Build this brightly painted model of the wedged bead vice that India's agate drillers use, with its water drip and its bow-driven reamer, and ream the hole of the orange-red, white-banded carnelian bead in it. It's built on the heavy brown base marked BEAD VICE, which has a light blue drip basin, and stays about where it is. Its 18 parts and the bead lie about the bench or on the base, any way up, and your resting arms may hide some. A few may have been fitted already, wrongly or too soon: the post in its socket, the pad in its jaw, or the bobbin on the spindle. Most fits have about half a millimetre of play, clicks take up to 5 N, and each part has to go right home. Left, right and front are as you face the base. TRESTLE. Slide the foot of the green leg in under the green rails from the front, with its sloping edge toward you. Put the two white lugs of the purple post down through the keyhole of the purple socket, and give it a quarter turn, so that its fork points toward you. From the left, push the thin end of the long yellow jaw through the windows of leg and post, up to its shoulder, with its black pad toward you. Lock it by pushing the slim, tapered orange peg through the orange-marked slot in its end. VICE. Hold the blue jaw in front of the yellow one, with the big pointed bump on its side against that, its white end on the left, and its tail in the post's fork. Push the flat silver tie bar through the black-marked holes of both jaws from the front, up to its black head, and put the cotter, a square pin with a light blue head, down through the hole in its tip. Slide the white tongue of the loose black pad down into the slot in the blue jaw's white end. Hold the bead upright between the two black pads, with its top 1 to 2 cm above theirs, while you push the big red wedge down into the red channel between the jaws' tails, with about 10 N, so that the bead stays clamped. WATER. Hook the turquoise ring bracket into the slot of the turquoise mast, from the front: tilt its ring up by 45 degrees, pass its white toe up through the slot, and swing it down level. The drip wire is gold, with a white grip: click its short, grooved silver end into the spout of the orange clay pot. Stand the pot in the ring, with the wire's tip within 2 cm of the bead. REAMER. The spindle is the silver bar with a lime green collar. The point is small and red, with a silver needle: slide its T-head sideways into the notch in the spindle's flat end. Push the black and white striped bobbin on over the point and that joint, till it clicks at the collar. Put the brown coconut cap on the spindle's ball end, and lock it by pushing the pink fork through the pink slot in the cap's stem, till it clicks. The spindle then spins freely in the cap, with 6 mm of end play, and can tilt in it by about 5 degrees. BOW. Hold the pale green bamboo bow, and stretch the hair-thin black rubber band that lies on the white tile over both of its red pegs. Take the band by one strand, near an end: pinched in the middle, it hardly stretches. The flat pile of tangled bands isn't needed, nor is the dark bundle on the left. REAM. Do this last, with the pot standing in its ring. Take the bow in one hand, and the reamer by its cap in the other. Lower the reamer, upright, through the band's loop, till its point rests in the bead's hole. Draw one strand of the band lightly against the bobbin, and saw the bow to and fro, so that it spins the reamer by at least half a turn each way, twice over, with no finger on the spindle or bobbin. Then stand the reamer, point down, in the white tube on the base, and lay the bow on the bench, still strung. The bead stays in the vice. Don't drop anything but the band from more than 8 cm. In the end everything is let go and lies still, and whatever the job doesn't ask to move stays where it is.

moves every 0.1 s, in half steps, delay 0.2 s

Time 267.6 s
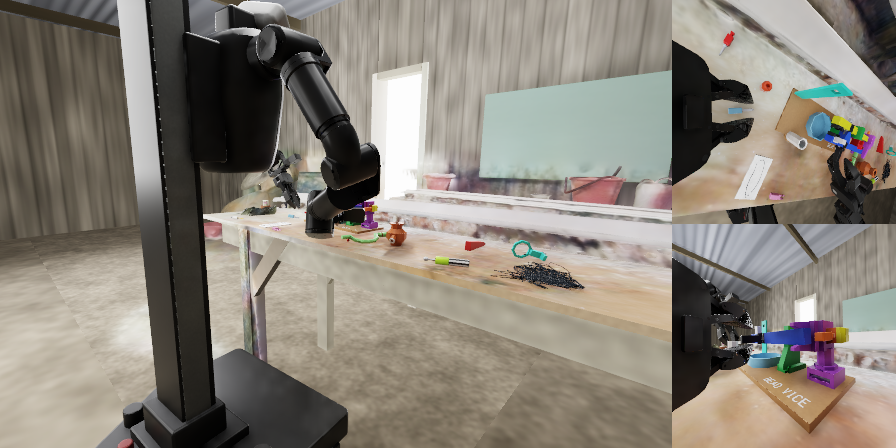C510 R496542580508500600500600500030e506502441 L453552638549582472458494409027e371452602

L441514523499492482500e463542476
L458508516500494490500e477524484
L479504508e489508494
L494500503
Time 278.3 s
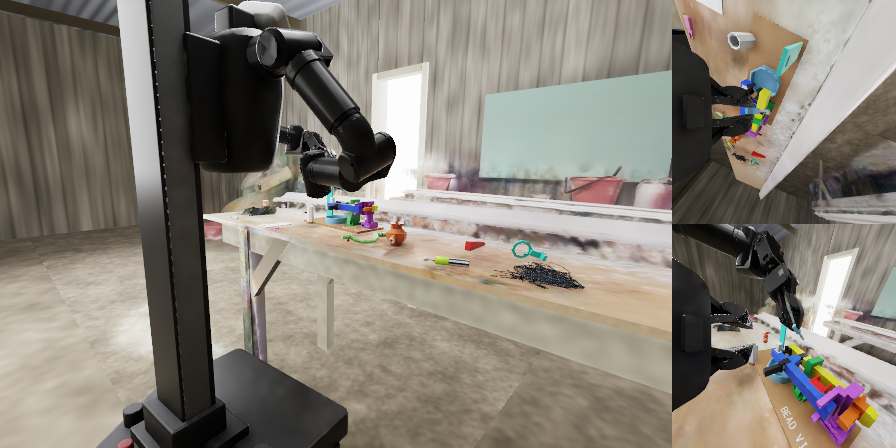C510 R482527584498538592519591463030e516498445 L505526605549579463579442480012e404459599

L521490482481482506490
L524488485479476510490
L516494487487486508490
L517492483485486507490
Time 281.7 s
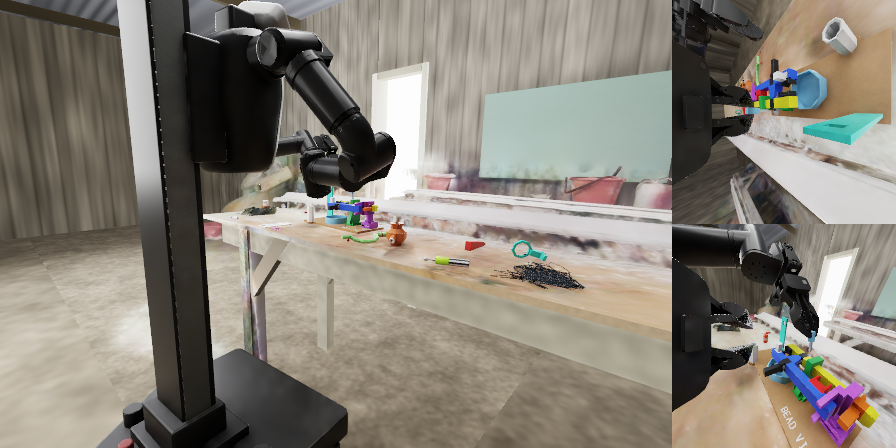C510 R482527584498538592519591463030e516498445 L515526598549571449575494565012e411481584

hold
L500504498503498504490
L500510498507496507490
L501508496507498505490
L499510496507500507490
L498514498508498509490
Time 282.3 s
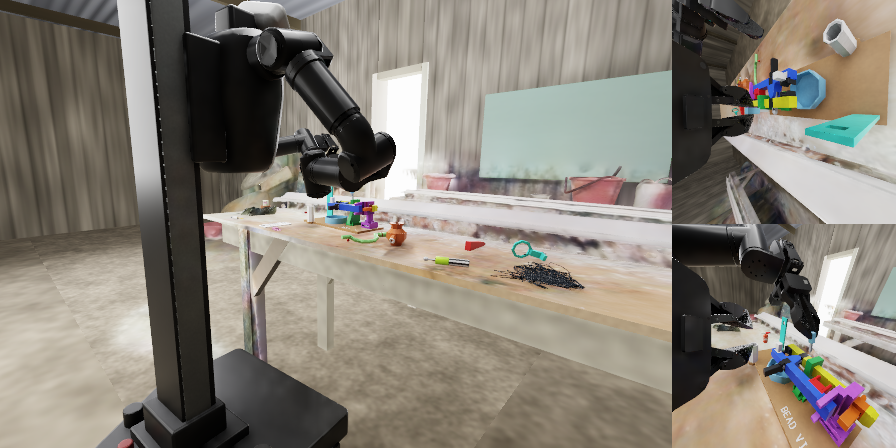C510 R482527584498538592519591463030e516498445 L516527598548573452574494567012e411482584

L499508496507500505490
L501502496
hold
hold
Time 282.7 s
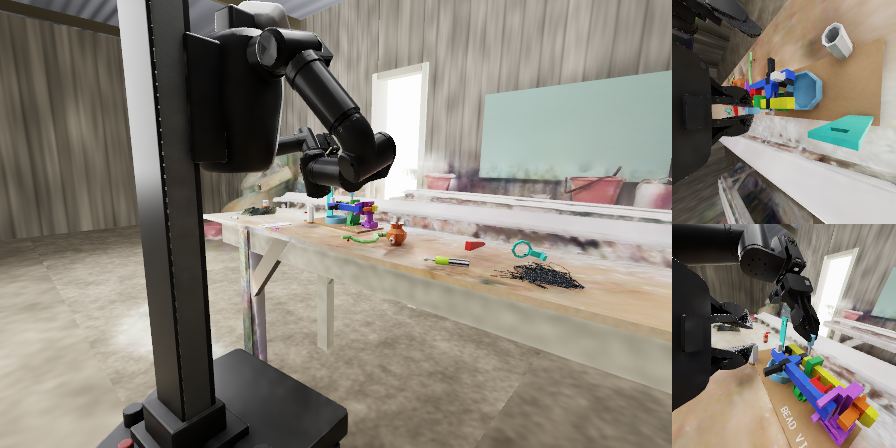C510 R482527584498538592519591463030e516498445 L516529598546577456574494567012e412482584

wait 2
L498502500501500504490
L498506500
L502508500
L502508500
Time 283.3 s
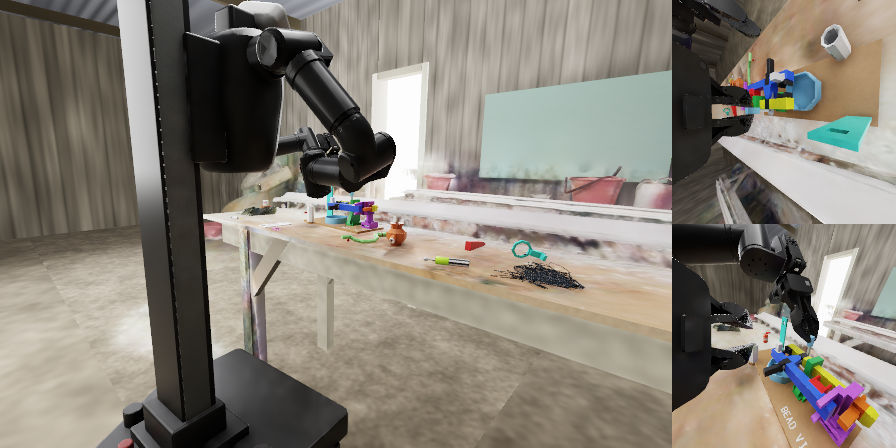C510 R482527584498538592519591463030e516498445 L515529598545578456574495567012e412482584

L500508498
L502510498
L500510498
L500506500
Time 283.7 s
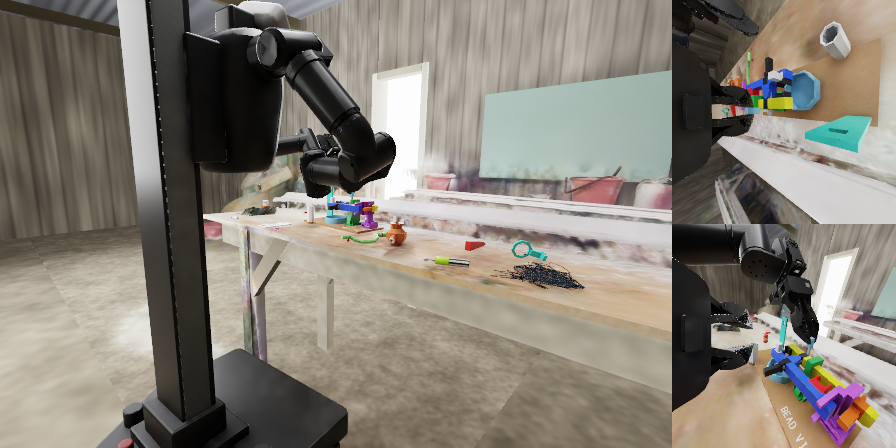C510 R482527584498538592519591463030e516498445 L515530598545578457574495567012e412482584

hold
hold
hold
hold
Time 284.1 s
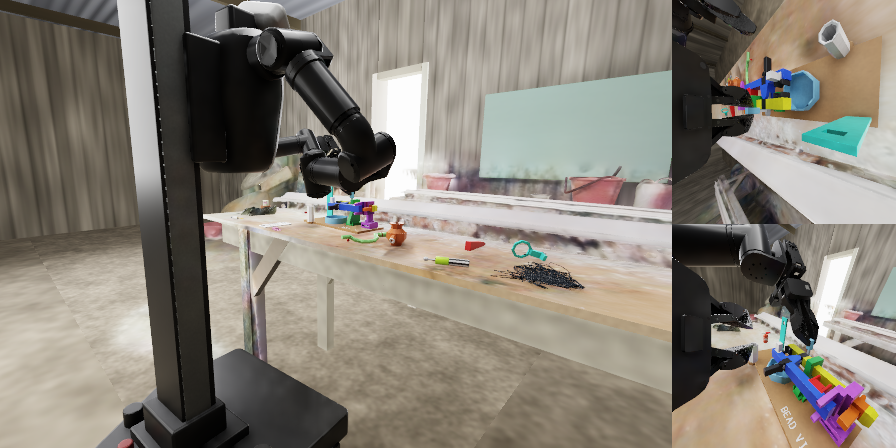C510 R482527584498538592519591463030e516498445 L515532598544578456574495567012e412482584

L502504500
L502508500
L502508500
L500508500
L500510500
L500508500
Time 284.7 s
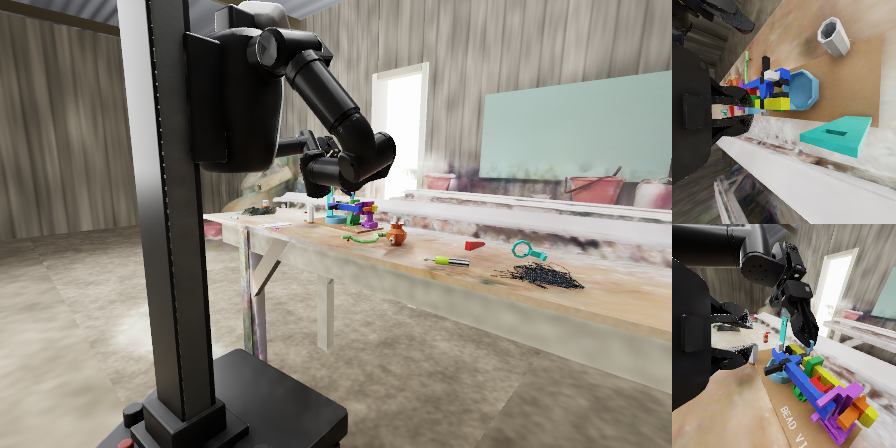C510 R482527584498538592519591463030e516498445 L516533598544578456574495567012e413482583

L500510500
L500512500
L500510498
L500504498
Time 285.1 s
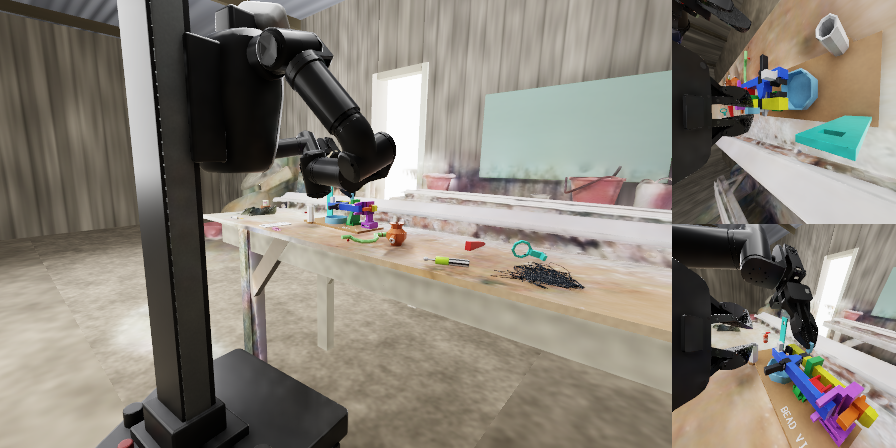C510 R482527584498538592519591463030e516498445 L516534598544578456574495567012e413482583

hold
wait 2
L500502500500500500516
L500502500500500500516
L500502500500500500514
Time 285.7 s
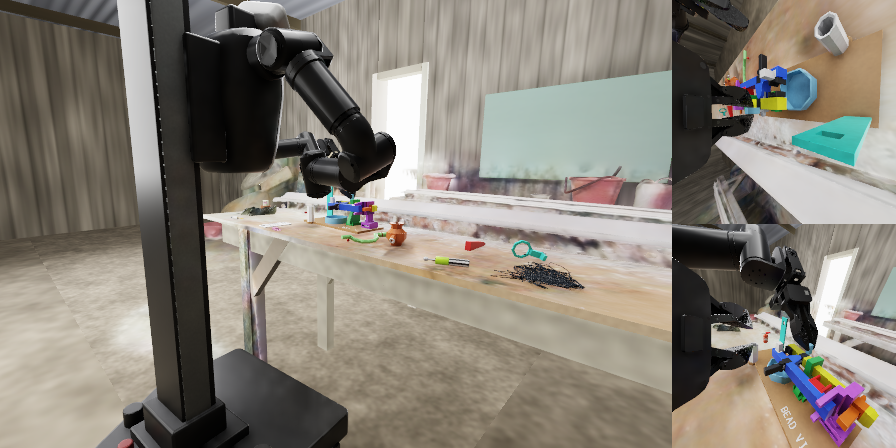C510 R482527584498538592519591463030e516498445 L516535598544578456574495567013e413482583

L500502500500500500506
hold
L500500498
hold
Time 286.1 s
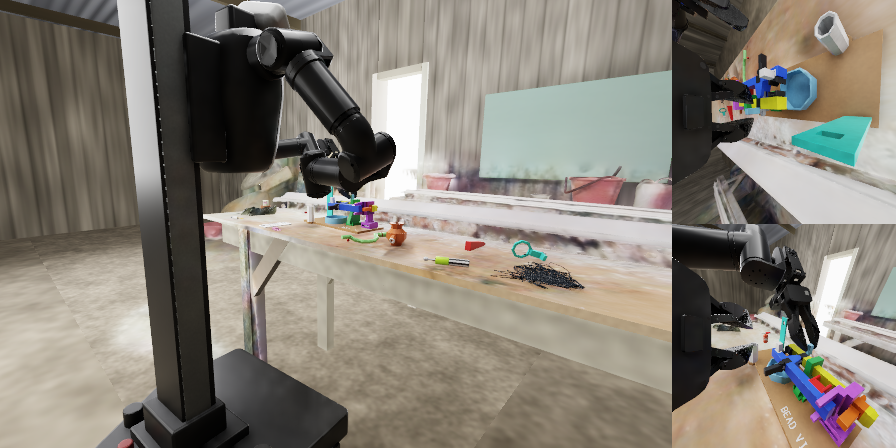C510 R482527584498538592519591463030e516498445 L516535598544578457574495567027e413482583

hold
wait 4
L519486480509508502500e516488501
L555458437527526511500e558458497
L582428403544540516500e592430491
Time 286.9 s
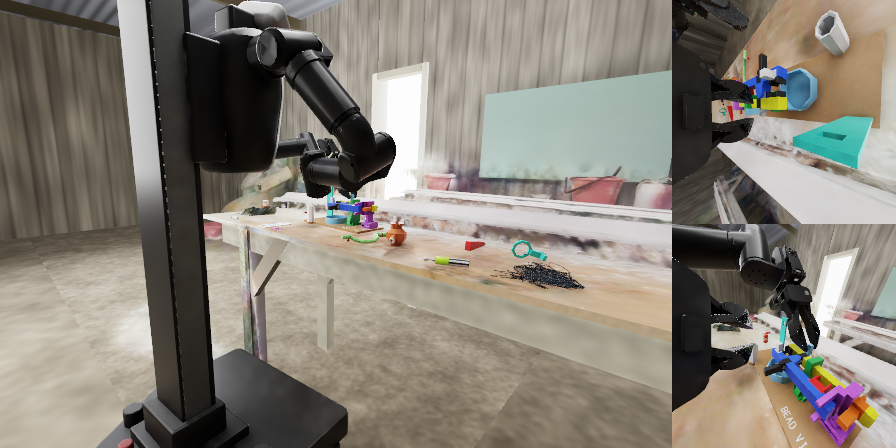C510 R482527584498538592519591463030e516498445 L516535597544579457575495566027e415481583

L570432416541536511500e577436490
L530468464521516504500e534468496
L502498498507502503500
L497502505
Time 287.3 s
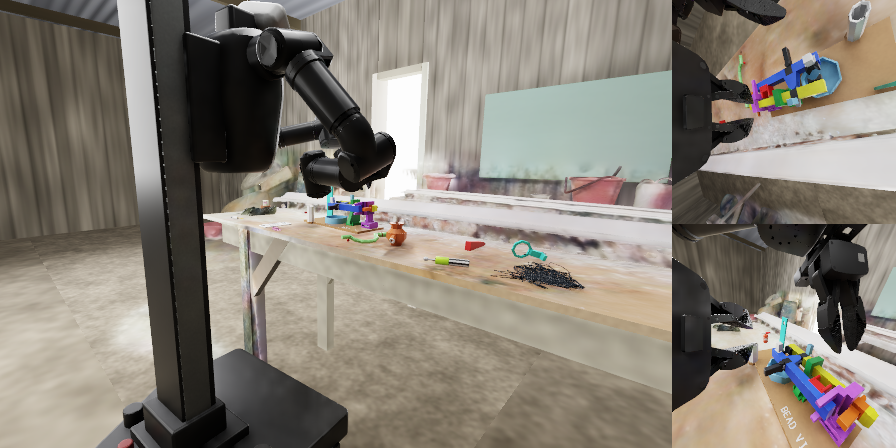C510 R482527584498538592519591463030e516498445 L528525583529591469587488548027e427472581

hold
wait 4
L501500504502502500500e500498500
L508502519514502497500e500496502
L515504538528504495500e501494504
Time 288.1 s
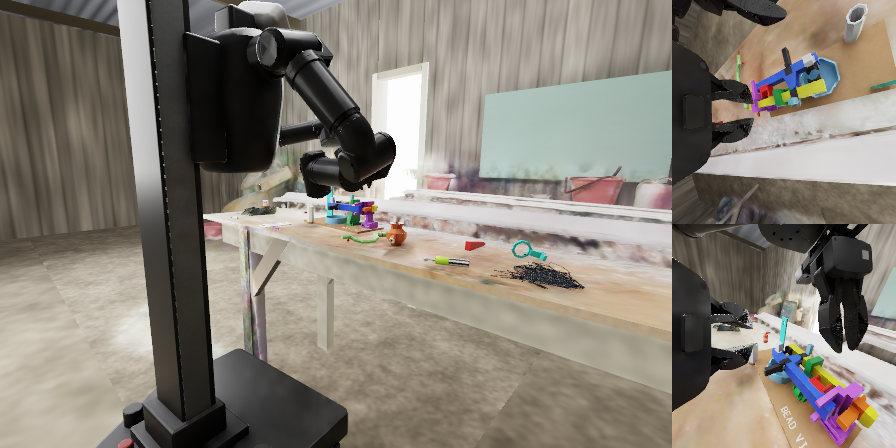C510 R482527584498538592519591463030e516498445 L528525583528592471587488547027e427471582

L522502553541508492500e501490506
L529494566553514490500e501486506
L536482573563518488500e501484508
L545470575569524487500e501482508
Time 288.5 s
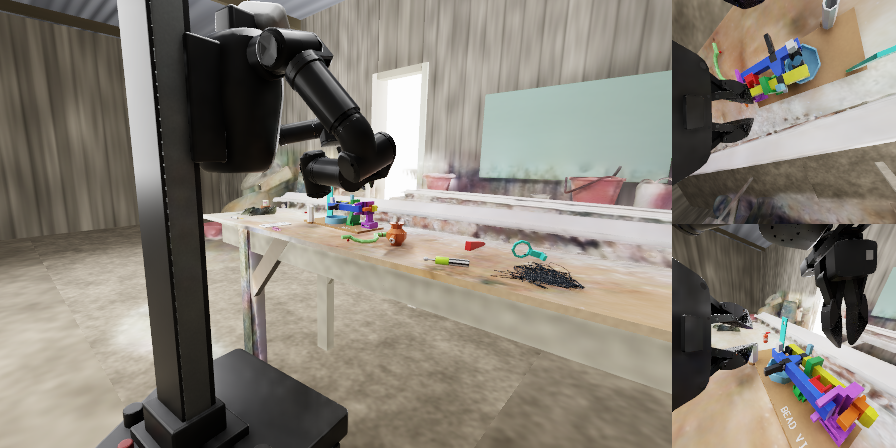C510 R482527584498538592519591463030e516498445 L532525593532594493588473539027e427469582

L551458568575530486500e502480510
L555444557577534486500e500478510
L558438536577540490500e500478512
L557436514578544492500e498478513
